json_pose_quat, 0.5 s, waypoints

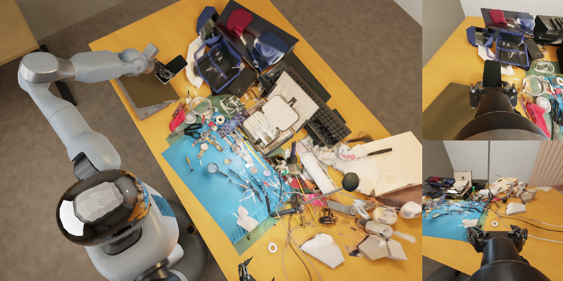R 300 -331 113, 78 22 -58, 25 -97 -3, 103. L 431 624 98, 52 15 -84, 20 -98 -4, 72. Camera 154 -192 1352, 19 30 -94, 84 -53 0
{"right": {"position": [0.300, -0.331, 0.113], "rotation": [0.070, -0.883, -0.104, -0.452], "gripper": 0.103}, "left": {"position": [0.431, 0.624, 0.098], "rotation": [0.050, -0.954, -0.092, -0.280], "gripper": 0.072}}

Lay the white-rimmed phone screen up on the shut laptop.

{"left": {"position": [0.331, 0.695, 0.079], "rotation": [0.008, -0.964, -0.019, -0.265], "gripper": 0.031}}
